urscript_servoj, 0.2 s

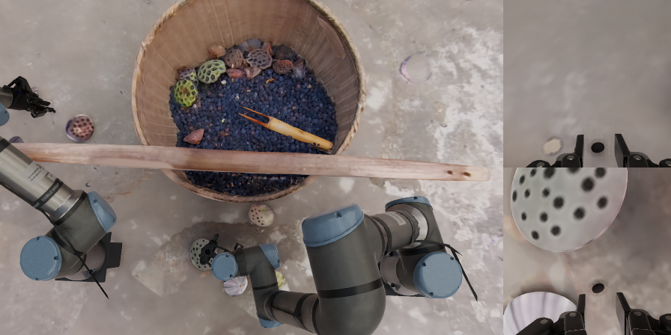R joints 14 -133 -115 -23 90 40, -5 36 51, 0 0 -100, 90 -43 0, 32. L joints -41 -142 -93 -40 69 105, 589 846 48, 21 -31 -93, -82 -57 0, 31. Camera 61 -68 1307, 23 4 -97, 4 -100 -3
servoj([0.2504, -2.3147, -1.9999, -0.3999, 1.5698, 0.6918]) # right
rq_move(163) # right
servoj([-0.7165, -2.4771, -1.6275, -0.7060, 1.1986, 1.8317]) # left
rq_move(164) # left

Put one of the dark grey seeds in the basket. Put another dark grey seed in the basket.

servoj([0.2496, -2.3754, -1.9837, -0.3554, 1.5702, 0.8747]) # right
rq_move(162) # right
servoj([-0.7165, -2.5142, -1.6193, -0.6774, 1.1986, 1.8317]) # left
rq_move(162) # left
